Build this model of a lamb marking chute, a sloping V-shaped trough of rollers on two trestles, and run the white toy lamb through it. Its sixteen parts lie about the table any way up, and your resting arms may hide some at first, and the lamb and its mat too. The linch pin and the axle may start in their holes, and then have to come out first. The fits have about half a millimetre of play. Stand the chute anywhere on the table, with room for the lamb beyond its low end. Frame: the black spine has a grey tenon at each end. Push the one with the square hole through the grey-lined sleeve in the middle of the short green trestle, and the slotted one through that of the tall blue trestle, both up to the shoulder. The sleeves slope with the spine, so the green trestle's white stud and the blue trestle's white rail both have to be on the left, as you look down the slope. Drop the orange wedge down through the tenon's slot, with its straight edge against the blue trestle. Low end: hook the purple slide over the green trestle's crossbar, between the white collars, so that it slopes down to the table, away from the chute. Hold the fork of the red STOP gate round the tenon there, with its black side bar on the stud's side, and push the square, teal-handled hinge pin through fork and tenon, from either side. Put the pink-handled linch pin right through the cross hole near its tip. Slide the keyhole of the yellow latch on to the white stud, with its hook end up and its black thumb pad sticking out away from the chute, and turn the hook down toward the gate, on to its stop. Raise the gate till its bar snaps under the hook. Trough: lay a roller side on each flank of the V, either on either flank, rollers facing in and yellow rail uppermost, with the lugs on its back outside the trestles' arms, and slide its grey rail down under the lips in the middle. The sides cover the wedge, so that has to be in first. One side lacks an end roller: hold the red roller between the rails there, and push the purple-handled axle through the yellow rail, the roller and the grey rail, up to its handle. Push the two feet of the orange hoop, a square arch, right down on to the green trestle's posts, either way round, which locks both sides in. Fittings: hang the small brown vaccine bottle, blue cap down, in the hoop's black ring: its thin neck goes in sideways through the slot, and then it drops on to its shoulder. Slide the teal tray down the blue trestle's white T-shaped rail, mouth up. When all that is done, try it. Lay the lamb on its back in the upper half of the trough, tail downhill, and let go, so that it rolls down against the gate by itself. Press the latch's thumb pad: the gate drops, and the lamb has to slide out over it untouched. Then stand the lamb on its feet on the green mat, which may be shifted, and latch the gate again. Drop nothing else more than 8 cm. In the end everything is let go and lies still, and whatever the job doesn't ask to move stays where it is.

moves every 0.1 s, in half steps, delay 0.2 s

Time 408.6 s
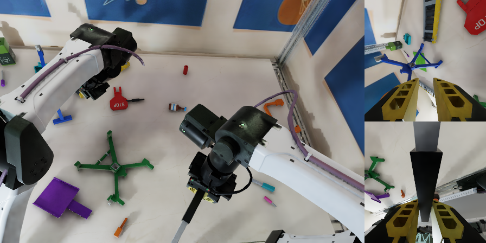C557 R528639289489598483592503461018 L445638364445578530566562458024

R521470494506402497490 L552572516509462451500
R521468494506402497490 L555570522511462451500
R521470494506402497490 L556568528513462451500
R522470496506402497490 L557568532514460448500
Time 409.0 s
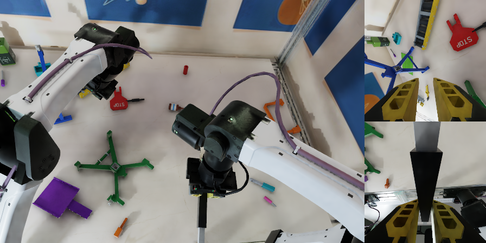C557 R530639289499598482600501505018 L451643365457586527583549473024

R522470498504402497490 L556572536514460448500
R520468498504402497490 L554574534514460448500
R518470501505402495490 L552572535514460448500
R518470499505402495490 L554564536516460446500
